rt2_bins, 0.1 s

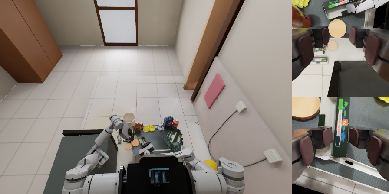R 463 21 37, 54 0 -84, 36 -90 23, 34. L 491 180 197, 1 -28 -96, -100 -3 -1, 57. Camera -86 66 1549, 65 -3 -76, -3 -100 2

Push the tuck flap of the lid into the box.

0 127 129 128 132 128 128 173 128 128 128 128 128 128 113
